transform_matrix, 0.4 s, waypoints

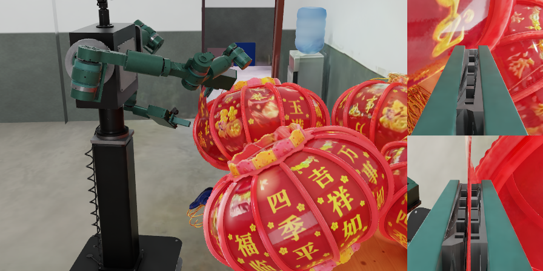R 334 139 432, -36 57 -74, 93 27 -25, 3. L 253 90 309, 94 -33 -10, -21 -79 58, 0. Camera 520 -1777 943, -10 93 -34, 99 10 0
right matrix: -0.055 0.930 -0.364 0.334 0.779 0.268 0.567 0.139 0.625 -0.252 -0.739 0.432; gripper: 0.003
left matrix: 0.273 -0.210 0.939 0.253 0.524 -0.786 -0.328 0.090 0.807 0.582 -0.104 0.309; gripper: 0.000

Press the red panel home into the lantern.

right matrix: -0.054 0.930 -0.363 0.334 0.779 0.267 0.567 0.139 0.624 -0.253 -0.739 0.431; gripper: 0.000
left matrix: 0.270 -0.206 0.941 0.261 0.533 -0.782 -0.324 0.081 0.802 0.589 -0.101 0.307
